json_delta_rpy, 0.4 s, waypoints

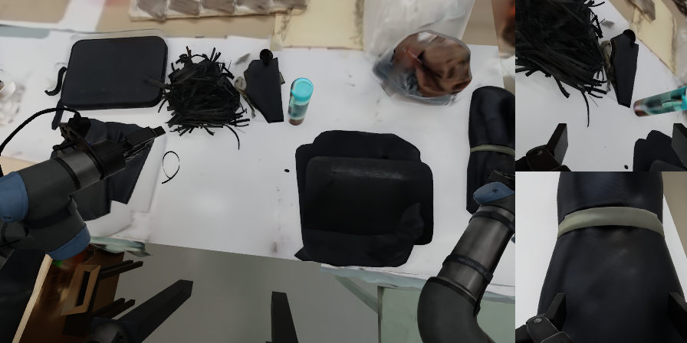R 724 -997 58, 59 -7 -81, -12 -99 0, 87. L 660 123 316, 66 -38 -64, 23 -72 66, 88. Camera 467 -195 870, 22 7 -97, 11 -99 -4

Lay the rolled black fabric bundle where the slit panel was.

{"right": {"position": {"x": -19.0, "y": 1.8, "z": -1.1}, "rotation": {"roll": 0.1, "pitch": 0.2, "yaw": 0.0}, "grip": 1.00}, "left": {"position": {"x": -0.1, "y": -0.2, "z": 0.1}, "rotation": {"roll": 0.0, "pitch": 0.0, "yaw": 0.1}}}
